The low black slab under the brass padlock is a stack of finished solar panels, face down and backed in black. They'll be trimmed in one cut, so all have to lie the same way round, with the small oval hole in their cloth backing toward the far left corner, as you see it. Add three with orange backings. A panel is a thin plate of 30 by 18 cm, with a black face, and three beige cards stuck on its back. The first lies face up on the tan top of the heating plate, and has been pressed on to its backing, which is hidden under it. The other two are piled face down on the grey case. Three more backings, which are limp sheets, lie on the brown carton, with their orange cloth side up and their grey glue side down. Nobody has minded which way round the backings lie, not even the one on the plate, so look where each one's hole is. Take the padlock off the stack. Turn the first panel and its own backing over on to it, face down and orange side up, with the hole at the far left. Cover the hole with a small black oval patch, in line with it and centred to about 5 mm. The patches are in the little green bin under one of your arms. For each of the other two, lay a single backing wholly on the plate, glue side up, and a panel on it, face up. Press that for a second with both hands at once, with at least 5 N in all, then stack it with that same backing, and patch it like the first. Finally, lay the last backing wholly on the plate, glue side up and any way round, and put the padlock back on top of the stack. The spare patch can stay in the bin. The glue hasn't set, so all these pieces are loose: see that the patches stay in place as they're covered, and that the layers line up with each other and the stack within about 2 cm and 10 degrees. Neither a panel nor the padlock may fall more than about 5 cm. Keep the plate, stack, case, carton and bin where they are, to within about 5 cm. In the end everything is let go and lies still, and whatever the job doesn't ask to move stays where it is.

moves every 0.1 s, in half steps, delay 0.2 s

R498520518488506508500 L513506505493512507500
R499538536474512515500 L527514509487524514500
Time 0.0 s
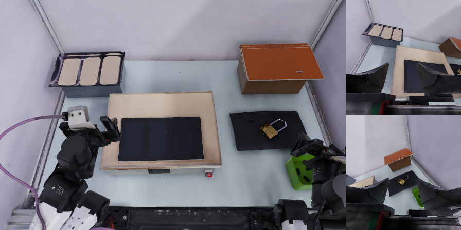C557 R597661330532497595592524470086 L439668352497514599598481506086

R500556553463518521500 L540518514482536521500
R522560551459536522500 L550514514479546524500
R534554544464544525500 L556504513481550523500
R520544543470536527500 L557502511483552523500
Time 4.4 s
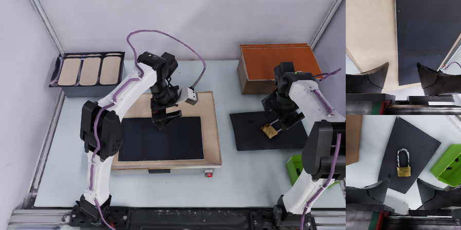C557 R593708374532593518548501412086 L486700370528595487505485401086

L503516486496506499500
L503516486496506499500
L503514486494506501500
L503514486494506501500
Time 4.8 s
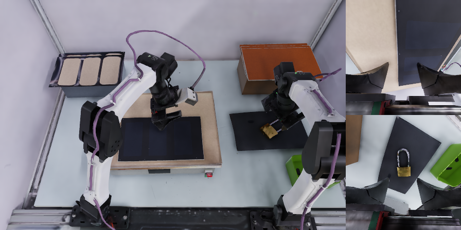C557 R593708374532593518548501412086 L486700370529595488505486401086

L503514486494506501500
L505514487494506501500
R498530498502494500500 L505508487494506501500
R497560493502490500500 L503500486494506501500
R496582489502488500500 L503494486494506501500
R496582489500490500500 L505494476494506501500
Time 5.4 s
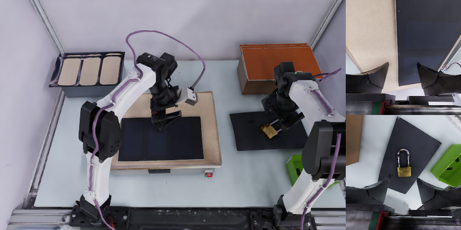C557 R593711374532593519548501412086 L486700370529595488505486401086

R497568504506492499500 L506494469496506499500
R498548512506494499500 L506494460496506499500
R498540508504494499500 L504496452494504499500
R497530504 L505494444492504498500
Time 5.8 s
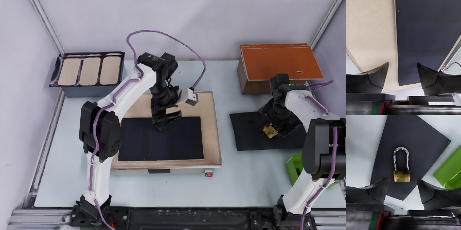C557 R593722372531593519550501414086 L486700370528595489504487401086

R498528498 L505492434490504498500
R497522493 L505492425486504499500
R498520491 L504490417484502499500
R498516489496496499460 L505490413480502498500
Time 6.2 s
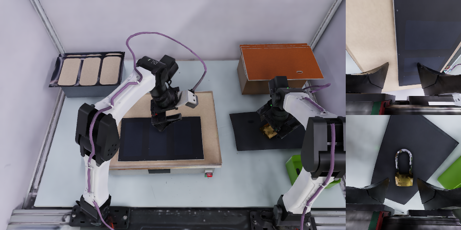C557 R593724374531593521551503414086 L486700369528596493503492400086

R498514489496496499460 L504488411480502498500
R496514487496496499460 L502488409478500498500
R498514489496496499460 L502488409478500498500
R496514489496498499460 L503488407478500496500
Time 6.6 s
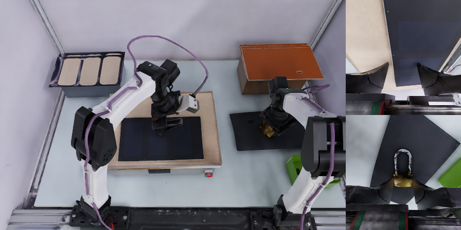C557 R593724374531593521551503414057 L486701365527596494502493400086

R498512489496498499460 L502488409478500496500
R498512489 L500488408478500496500
R498512489 L500488410476500497500
R498512489 L501488414476500497500
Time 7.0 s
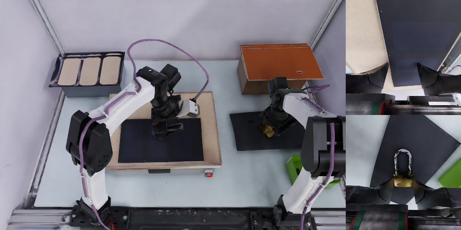C557 R593724374531592522551503414057 L487701361527596495502494400086

R498512489 L501488416476500497500
R500512490 L499488416476500497500
R500512490 L499488414476500497500
R500512490 L498488420476500497500
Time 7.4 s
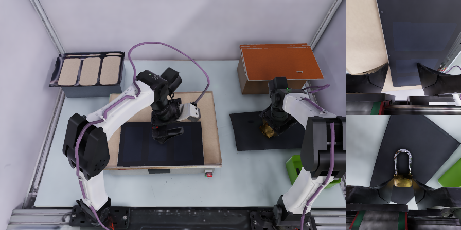C557 R593725374531592522551503414057 L487701358527596495503494400086

R498512489 L497488426476502497500
R498512489 L497488432476502497500
R498512489 L497488436476502497500
R500512490 L497488436476502497500
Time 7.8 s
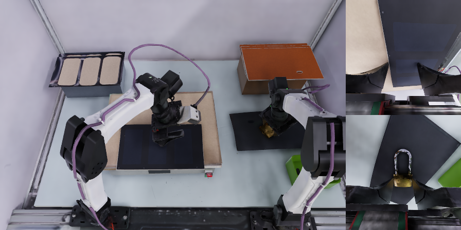C557 R593725374531592522551503414057 L487701356528596495503494400086

R500512490 L497488436476502497500
R500512490 L496488438478502500500
R498512489 L494490448482502500500
R498512489 L493492466485500501500
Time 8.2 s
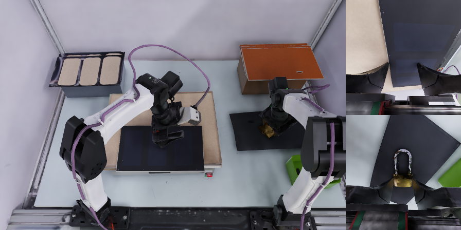C557 R593725374531592522551503414057 L488700353529596492502491400086

R498512489 L493494484494498501500
R498512489 L493496493
R498512489 L494496499
R500512490 L495498503
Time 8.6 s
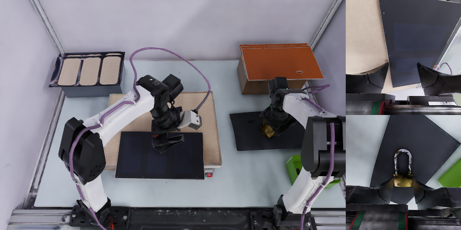C557 R593725374531592522551503414057 L487699347528595484502483401086

R500512490 L498498508
R500512490 L500498510
R498512489 L500498510
R498512489 L502498513
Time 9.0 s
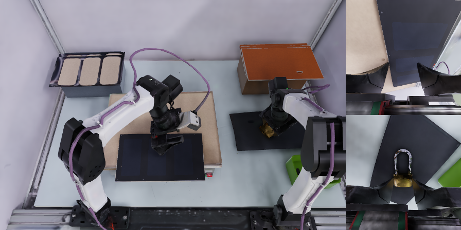C557 R593725374531592522551503414057 L487699346528595483502482402086

R498512489 L502500511
R500512490 L502500511
R500512490 L502500511
R500512490 L502500511
R498512489 L502500509
R498512489 L502500509
R498512489 L502500509
R500512490 L500500508
R500512490 L501500506
R499490485 L500502510
R495470483 L499502516
R487460463 L500500518
R479450445 L500498520
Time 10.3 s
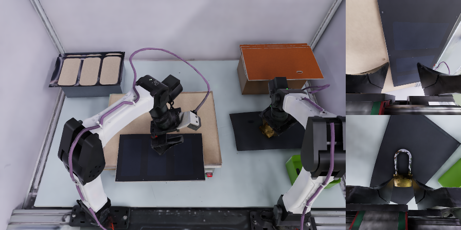C557 R593724374531592522551503414057 L487699347528595484502483402086

R467452420 L502492521
R461458409 L502488519
R462466413 L501488516
R466474418506506499490 L493476513496502499500
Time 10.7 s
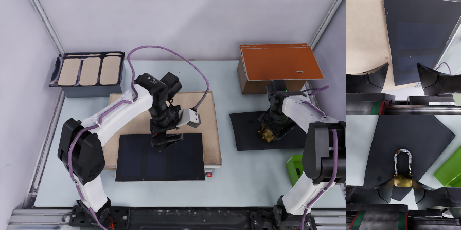C557 R588722364530593519554499416057 L487697349530595487503486401086

R467478420506506499490 L488466510496500499500
R468482416507508497490 L484458507495498497500
R479480441507508497490 L487470502494500499500
R481482441505508497490 L484474499495498493494
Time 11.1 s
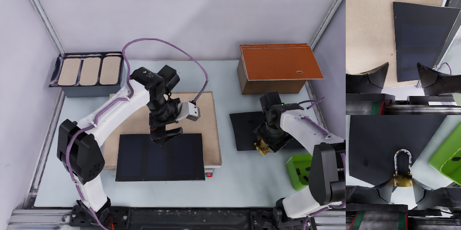C557 R582721351529594519555500417057 L487691352533594491504489401086

R482486437505510495490 L480478498498496487494
R477490422505508495490 L477470502502494480500
R472502415505508495490 L471464504508490471495
R476512418505510495490 L468466506511488464495
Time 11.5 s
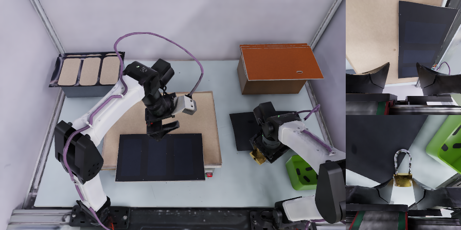C557 R577722344528594520555502417057 L484687354534594493507490401081

R491512443503512495490 L482478509508492469500
R499518463503514495490 L486478518511492466494
R506522483505514495490 L489478524516492460494
R508520491507510495490 L481478525517490455491
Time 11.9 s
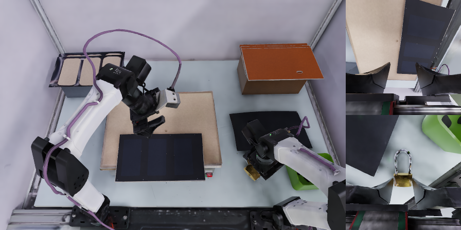C557 R571725331528594520556501417057 L476681354547588504516496401075

R506516499507506495490 L474468529522486451494
R504504511511506496490 L479456533527488448491
R504504511509504496490 L483458533527490448494
R505506507507504497490 L483462535526490450491
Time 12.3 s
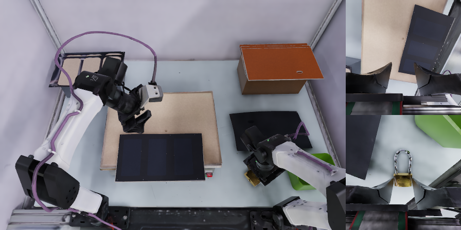C557 R572729328529594518554500416057 L468678357561577518528501404065

R505508507505504497490 L483460535526492450495
R505508505505504497490 L481458535529492449491
R504508503505504497490 L479454534529492449495
R504508501503504496490 L479452534529492449491
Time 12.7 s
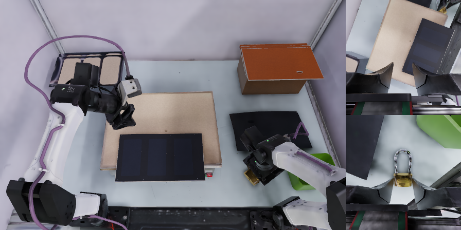C557 R572729329530593520554501416057 L462674360570563532538505408056

R506508501503504496490 L479448534529492449495
R506508501 L477448534529490449492
R506506501 L473448531529490449495
R506506499 L471444531531490449495
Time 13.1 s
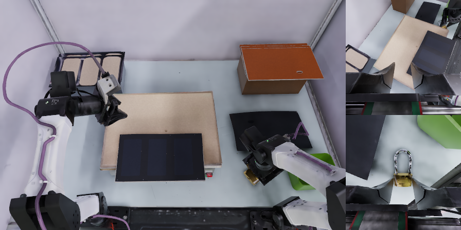C557 R572729329530593520554501416057 L455669365577541550551507414046

R506506499 L469440533531490449500
R504506499 L469442533530492453500
R504506499 L472442529529494459500
R504506499 L477444524527498467500
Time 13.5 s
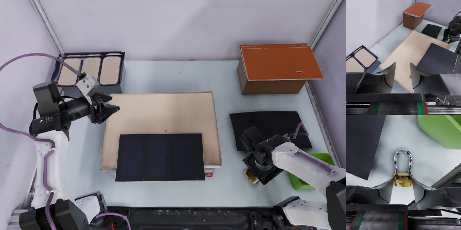C557 R572729329530593521554501416057 L448665368576517563563504423042

R506506499 L487452516521502478500
R506506499 L489456512518502483500
R506506499 L488466510515500487500
R506506499 L484480511511498486500
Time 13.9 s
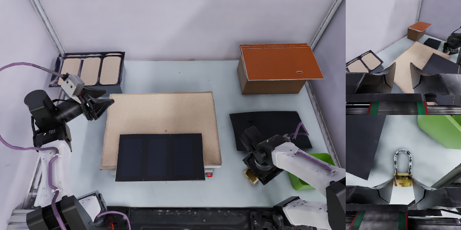C557 R572729329530593521554501416057 L445659371575500566566502425042

R506506499 L481488513507496485500
R504506499 L480490516507496485500
R504506499 L480492518507494485500
R504506499 L482496517505496487500
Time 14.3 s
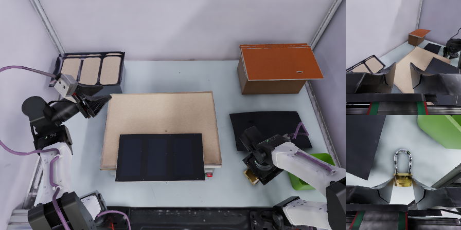C557 R572729329530593521554501416057 L443655371573491567568503427042

R506506499 L487500514502496490500
R506506499 L489502512501496494500
R506506499 L489506512499496496500
R506506499 L489512514497496495500
